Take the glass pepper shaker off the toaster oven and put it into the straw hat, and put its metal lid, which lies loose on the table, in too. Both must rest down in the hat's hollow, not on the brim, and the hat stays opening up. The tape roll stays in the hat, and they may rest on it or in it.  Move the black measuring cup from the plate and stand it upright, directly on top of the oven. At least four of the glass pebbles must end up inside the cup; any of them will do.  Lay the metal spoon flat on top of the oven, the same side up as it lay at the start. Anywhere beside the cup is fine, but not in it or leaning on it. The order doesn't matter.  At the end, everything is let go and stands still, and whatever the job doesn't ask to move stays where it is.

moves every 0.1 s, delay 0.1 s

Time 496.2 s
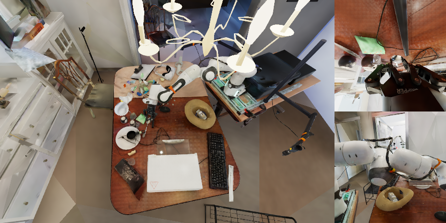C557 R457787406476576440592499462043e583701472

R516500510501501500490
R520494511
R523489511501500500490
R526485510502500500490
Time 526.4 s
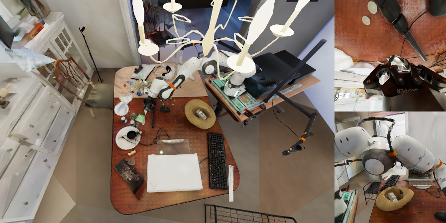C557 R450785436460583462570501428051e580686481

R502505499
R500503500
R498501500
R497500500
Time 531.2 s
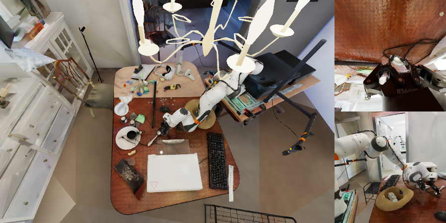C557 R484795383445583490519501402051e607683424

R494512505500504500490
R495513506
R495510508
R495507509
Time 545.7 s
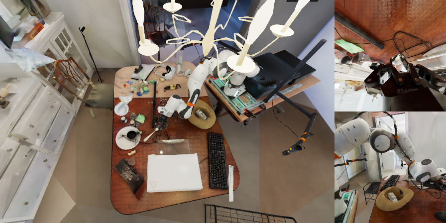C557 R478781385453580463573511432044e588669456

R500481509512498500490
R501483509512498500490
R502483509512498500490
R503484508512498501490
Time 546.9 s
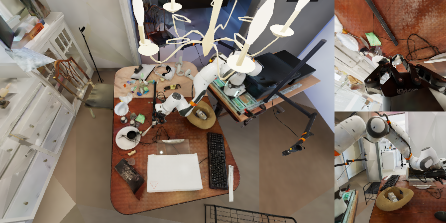C557 R474767393449585488574536444044e598658443

R501496506514493504490
R501496506514493504490
R501496506514493504490
R501497505514493503490
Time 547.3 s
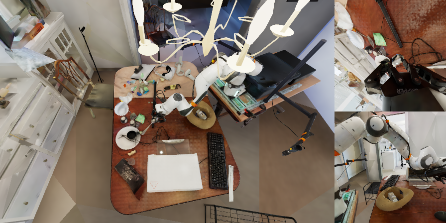C557 R472764396446584496575546452044e600658440

R500498505514493503490
R500499505514493504490
R499499505514493504490
R499500504514493504490
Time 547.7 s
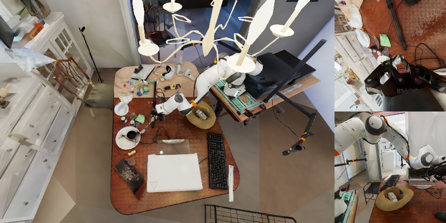C557 R471761399443582503575554462044e602657437

R498502504514493504490
R498503503514493504490
R497503503514492504490
R497504503513492504490
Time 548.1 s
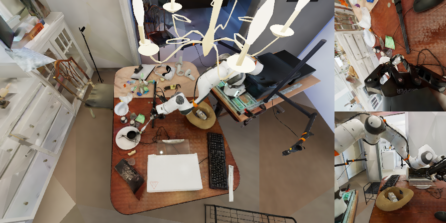C557 R469758402439578510574561473044e604658435

R497504503513492504490
R497505502513492504490
R497506501513492504490
R497507500512491504490
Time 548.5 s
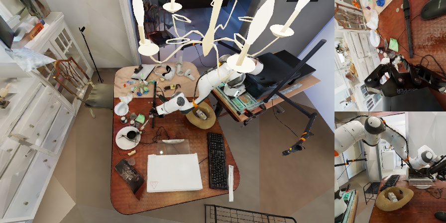C557 R468756405435574516573567483044e606659432

R497508499512491503490
R497508499511490503490
R496509498511490503490
R496509497511489503490
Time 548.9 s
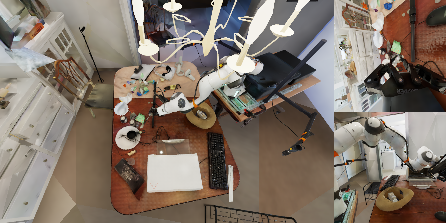C557 R466755408432570520571570494044e607660430

R496509496511489503490
R496510496511488503490
R496510496511488503490
R496510496511488503490
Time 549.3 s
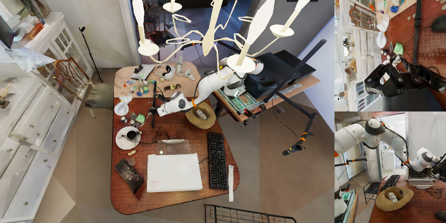C557 R464755410429567522569572503044e607662429

R496510496511488503490
R497511495511488503490
R497511495511489502490
R498512495511489502490
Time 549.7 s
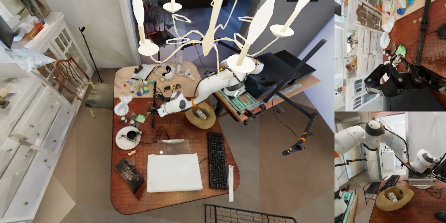C557 R462754412425562523566574513044e608665428

R498512495511488502490
R497511495511488502490
R497512496511488502490
R498512496511489502490
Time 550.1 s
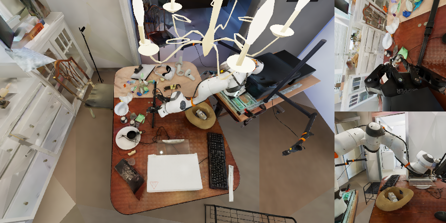C557 R461754414422558523562575522044e608667426

R498513495511489502490
R501514493509490500490
R502515490506492499490
R503514489505493499490
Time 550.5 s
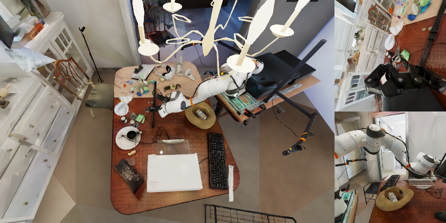C557 R459753415419554524559575530044e609670425

R503513489504494499490
R503513489504494499490
R504514489503494499490
R503512491503495499490
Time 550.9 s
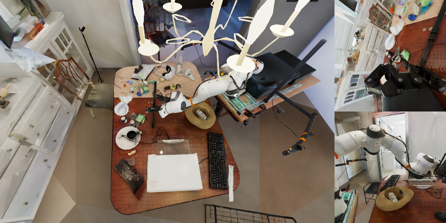C557 R460755414419554522558574534044e609671425

R501509494502496499490e497503502
R499504496
R498500498
R497498499
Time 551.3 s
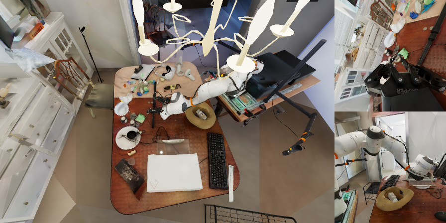C557 R461757413418554521558572538044e609672424

R498499500
hold
hold
hold
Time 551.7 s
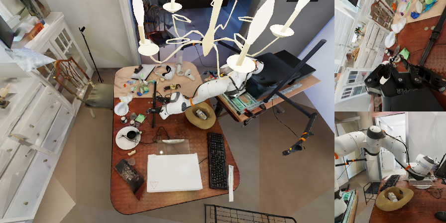C557 R460757413418554521557573538044e608672425

hold
hold
hold
hold
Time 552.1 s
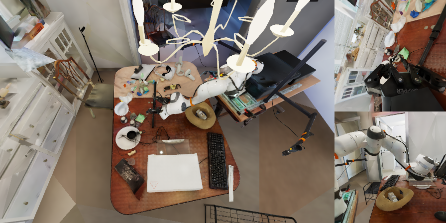C557 R460757412418554520557573537044e608672425

R501498501
hold
hold
R501500501
R502501502
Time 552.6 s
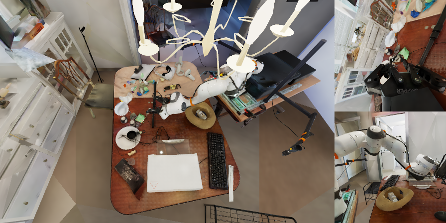C557 R460757412418554520557573537044e608672425

R502501502
R502505499
R502508497
R503511495
R502512494
R501513494
R500514494
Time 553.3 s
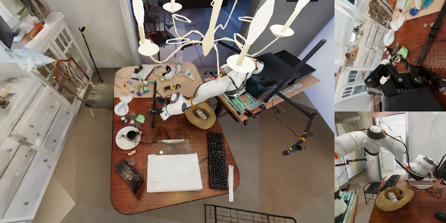C557 R461759410419556519558572536044e608672425

R498514493
R497514493
R497512492
R496512492
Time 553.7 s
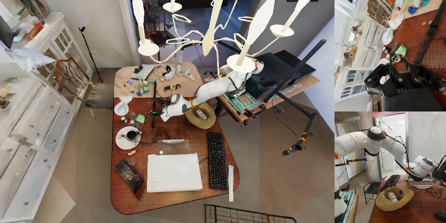C557 R462762409420556519559572537044e608673425

R496511492501501502490
R496510492501501502490
R497509492
R497507492501501503490
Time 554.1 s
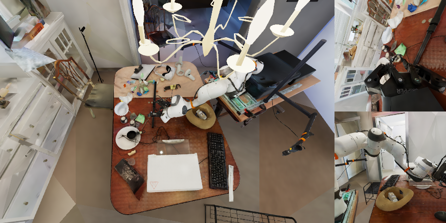C557 R463764408420556520559572537044e608675425

R497506491501501503490
R498505490501501503490
R499504489501502503490
R500504489501502503490
